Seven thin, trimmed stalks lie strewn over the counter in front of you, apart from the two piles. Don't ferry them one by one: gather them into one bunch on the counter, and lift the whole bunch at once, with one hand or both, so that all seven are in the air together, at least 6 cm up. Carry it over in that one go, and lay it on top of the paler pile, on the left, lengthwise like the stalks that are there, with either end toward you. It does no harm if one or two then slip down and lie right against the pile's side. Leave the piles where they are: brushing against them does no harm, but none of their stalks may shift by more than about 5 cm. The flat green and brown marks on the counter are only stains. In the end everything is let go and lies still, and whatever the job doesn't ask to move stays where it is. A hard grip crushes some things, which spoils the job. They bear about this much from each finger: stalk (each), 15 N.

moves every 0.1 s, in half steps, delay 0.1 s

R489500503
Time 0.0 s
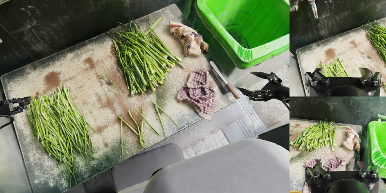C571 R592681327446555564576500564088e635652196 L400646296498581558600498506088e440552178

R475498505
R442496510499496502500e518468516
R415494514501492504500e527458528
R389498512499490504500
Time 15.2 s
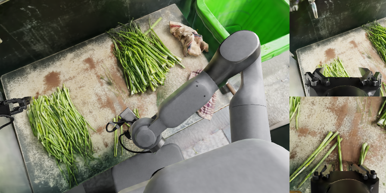C571 R482729289477594527573498569020e567627326 L400646296498581558600498506088e440552178

R499500502500500500487
R497500501
hold
hold
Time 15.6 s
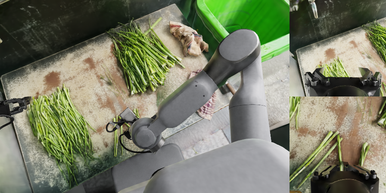C571 R482729290478594527573498568006e566626326 L400646296498581558600498506088e440552178

hold
R500486500
R500472500
R490472492499526504500
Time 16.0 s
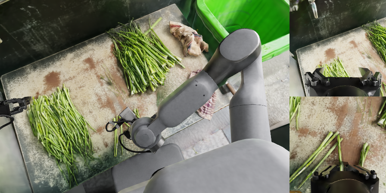C571 R481727290478594527573498568006e565626326 L400646296498581558600498506088e440552178

R484480484497554508500
R478492472494564511500
R476498471494570511500
R479510474496558507500e430534494
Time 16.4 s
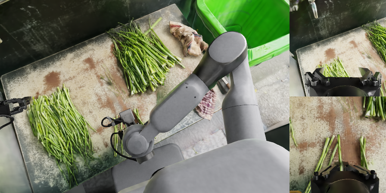C571 R476723287485593534596505527006e556630326 L400646296498581558600498506088e440552178

R483518480496544507500
R494522492497524503500
R499524497498506499500
R500516500501500498515
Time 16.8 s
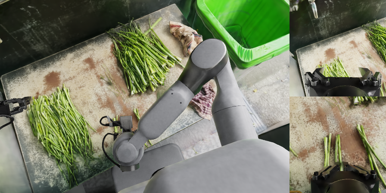C571 R474727285489593534599508508006e548635325 L400646296498581558600498506088e440552178

R501506498500500500515
R501500498500500500511
R501498498
R501488498
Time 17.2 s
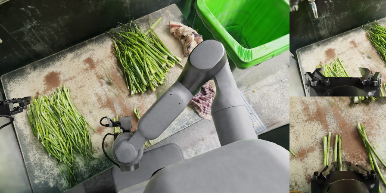C571 R474728285490593534599508508020e547635325 L400646296498581558600498506088e440552178

R501480498
R509458503500498500518
R518442508501494498518
R549458529503478492512
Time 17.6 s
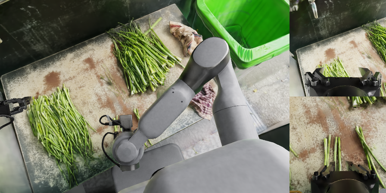C571 R475720286490593534599507510035e553632325 L400646296498581558600498506088e440552178

R580484543504462489500
R586500541502464486500
R572502532502468488500
R538510519502484494500e544470494
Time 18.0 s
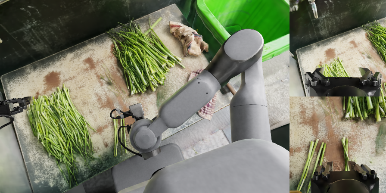C571 R491719294489594533593498536038e568625326 L400646296498581558600498506088e440552178

R517520506e505482497
R504514499
R503504499
hold
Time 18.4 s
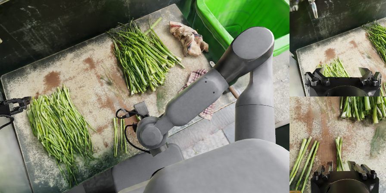C571 R493722294489594534593497536038e572623325 L400646296498581558600498506088e440552178

hold
R501510496
R501522492500504500500
R504530489
R503528491500504500500
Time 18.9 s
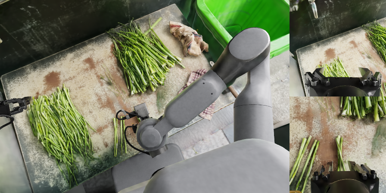C571 R493725293490593534594498535038e570624325 L400646296498581558600498506088e440552178

R502522494
R501516496e487494500
R502508501500500500495e489488501
R501502503500500500495
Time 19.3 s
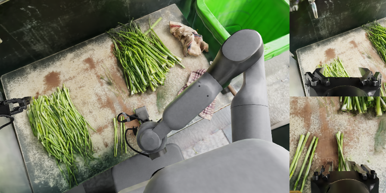C571 R493728293490593534594498534037e568626326 L400646296498581558600498506088e440552178

R500500500500500500491
R502500501500500500491
R502502501500500500491
R502502501501500498491
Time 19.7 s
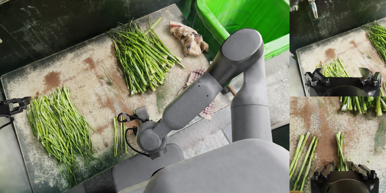C571 R493728293490593534594498534026e568625326 L400646296498581558600498506088e440552178

R500502500500500500491
R500502500500500500491
R500502500500500500491
R501502498500500500492
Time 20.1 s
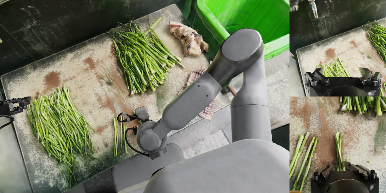C571 R493728293490593534594498534016e568625326 L400646296498581558600498506088e440552178

R501502498500500500494
R501500498500500500495
R502500501
hold
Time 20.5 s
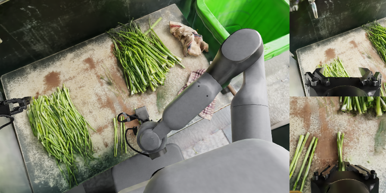C571 R493729293490593534594498534012e568625326 L400646296498581558600498506088e440552178

R501500498500500500506
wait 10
R500490500
R500480500
R489464501500502500500
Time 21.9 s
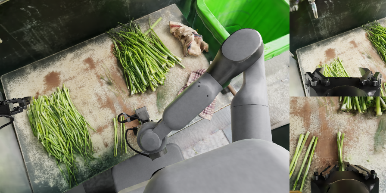C571 R493727292490593534594498534011e567624326 L400646296498581558600498506088e440552178

R480454498499504502500
R473462498501504504500
R477476499
R487490500
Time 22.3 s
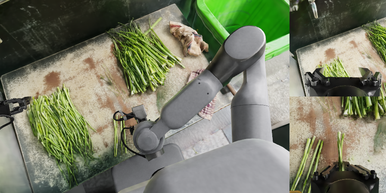C571 R490720291490594534595499531011e566622325 L400646296498581558600498506088e440552178

R492496504
R497498503
R499498504
R499498504
R499498504
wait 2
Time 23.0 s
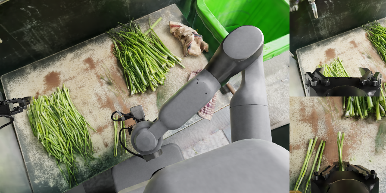C571 R489720291489593534595499531011e565622325 L400646296498581558600498506088e440552178

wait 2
R489500496499502502500
R479500493499504504500
R454500481498506506500 Le537482527
R433498472497508508500 Le546478532
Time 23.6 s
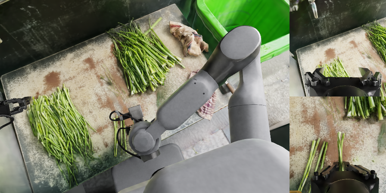C571 R485719290489593534596501529011e562623325 L401646296498581559600498506088e441551179

R420498467497508509500 L493504496
R420500469495510509500e430548494
R446518480496508505500e455554496
R472536489 Le529488520
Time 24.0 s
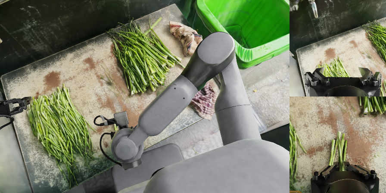C571 R470719285485593533597508523011e549628325 L400646296498581558600498506088e445549182

R493536496 L515504501499504502495e530488518
R499526497 L524512497499508504495
R501514498500500500518 L560528497500522506491
R499506497500500500518 L588538495499530508491
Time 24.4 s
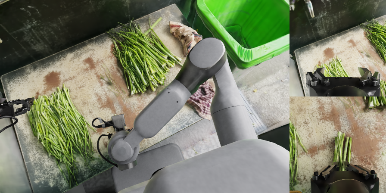C571 R468725284486593533597508521015e546633324 L405649296499581558600502499082e448548183

R498500499499500502513 L618554493499538510491
L633560491498544512495
R499484497 L639574487498548512500e475506498
R499468496 L631580484498550514500e461504515
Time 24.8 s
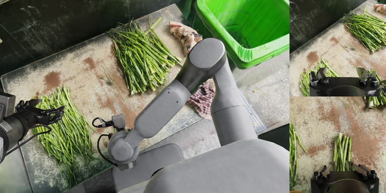C571 R468724284485593532597508521028e548632325 L428660296508582557595512470074e447549182

R521448513503492499500 L611578482496550511500
R543436529503486497500 L586574482496548513500
R578448551503476497500 L562562485495558515500
R603464565504468495500 L552556483494570519500
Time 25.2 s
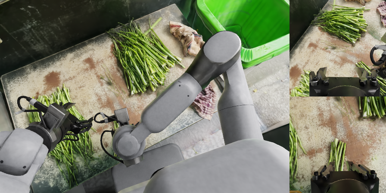C571 R477713290483593532595506532028e563625324 L445673295519584550574521436074e439549189

R620474569503468492500 L540552488496570520500
R616472570502468494500 L536554487496572520500
R611474566504470495500 L534556486494572519500
R602476561504472495500 L532556485493570521500
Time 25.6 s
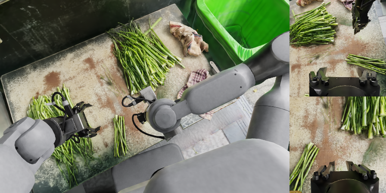C571 R501708305480593530584500554028e598619317 L452683296528589537527529408074e434549204

R571484540501480496500e602482433 L529560482495572522500
R544490527501490498500e557484456 L525562481495572522500e488512587
R522496511 L523564480492572523500e488518587
R508500503 L527562482492572523500
